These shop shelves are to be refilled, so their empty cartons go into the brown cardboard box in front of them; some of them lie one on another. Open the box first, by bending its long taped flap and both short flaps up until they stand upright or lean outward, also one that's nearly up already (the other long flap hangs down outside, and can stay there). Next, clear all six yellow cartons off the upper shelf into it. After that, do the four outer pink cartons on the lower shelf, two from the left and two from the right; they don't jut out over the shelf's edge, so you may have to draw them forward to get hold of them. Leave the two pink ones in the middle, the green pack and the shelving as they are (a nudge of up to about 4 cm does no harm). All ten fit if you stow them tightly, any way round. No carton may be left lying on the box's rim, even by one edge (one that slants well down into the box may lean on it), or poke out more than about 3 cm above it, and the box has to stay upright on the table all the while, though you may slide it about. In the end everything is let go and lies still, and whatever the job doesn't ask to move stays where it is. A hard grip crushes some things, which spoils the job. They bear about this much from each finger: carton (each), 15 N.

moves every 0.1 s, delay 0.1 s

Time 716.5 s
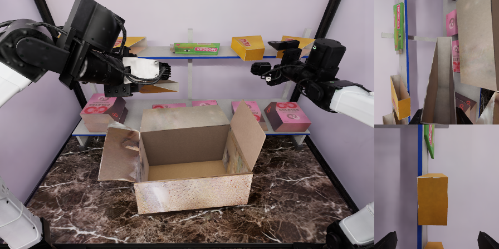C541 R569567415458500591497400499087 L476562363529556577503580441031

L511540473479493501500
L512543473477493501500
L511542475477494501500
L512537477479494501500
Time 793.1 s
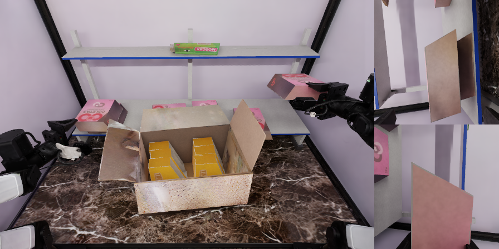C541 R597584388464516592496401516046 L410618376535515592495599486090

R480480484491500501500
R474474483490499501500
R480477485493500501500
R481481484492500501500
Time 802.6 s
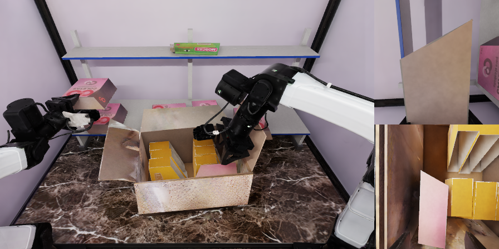C541 R525609341461592498485496599057 L413593391523504597501600496046

R524432529523502505500 L541496468468503493500
R530443530523503505500 L541508467469502495500
R532448529524502506500 L533511468472499497500
R532453526524501506500 L526511470476497498500
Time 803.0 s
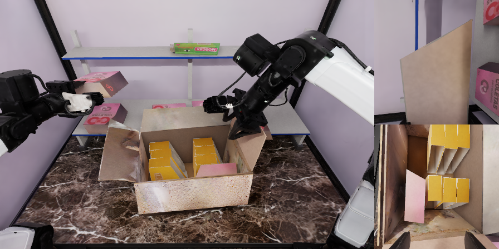C541 R530592348455589513486479597057 L428580383531520593506597477046

R533454526525501507500 L524508471479497499500
R532454527526501508500 L525505471480497499500
R531456528527501509500 L525503473481498499500
R531465530528500509500 L527505474481498499500
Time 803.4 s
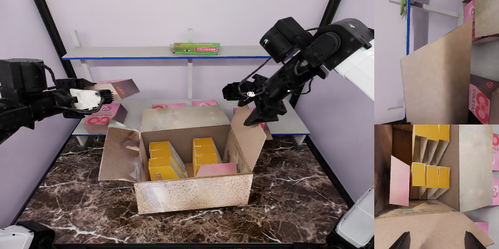C541 R541584354452584526488464593057 L439577374534534587508592461046

R530473531528499509500 L527508474481498499500
R528475532528498509500 L527509473481497500500
R526479534530498509500 L526508473482497500500
R524483534531497509500 L526508473482497500500
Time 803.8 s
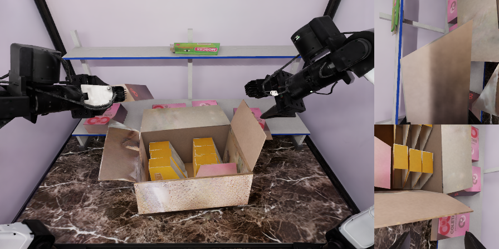C541 R553583360450577540491450586057 L452575365539546580508585448046

R525489534531497508500 L525509473482497500500
R523491534532497507500 L524511473482497500500
R521493534533496507500 L524512472483497501500
R520497533534496506500 L524513472483497501500
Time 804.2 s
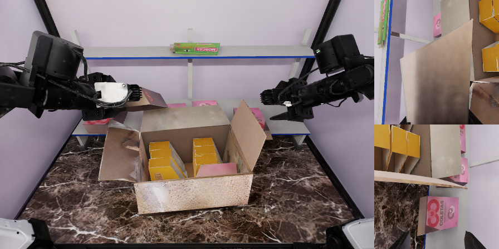C541 R562589366448569550493438578057 L462573358542555573509577437046

R512487527530496505500 L514512480487496502500
R510488526530497504500 L513514480486496502500
R509490526531497503500 L514516478486496502500
R515503526531499503500 L521515472484498502500
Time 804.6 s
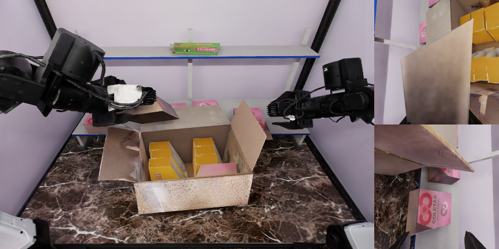C541 R569598372444558559493425566057 L472575350542564564510567426046

R512495523527500502500 L516514477487498502500
R508493522528499502500 L514517478486497503500
R505492522530499501500 L513520475485497503500
R508504520530500501500 L519520469483498502500
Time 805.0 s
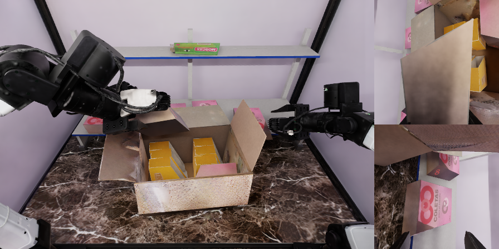C541 R572609375443549566493418556057 L480577342543571556510557419046

R507496518526501500500 L515519475486499502500
R505493518528501500517 L514520475485498503500
R504493518530501499518 L515520473484498503500
R505505515529502499512 L519519469483499502500
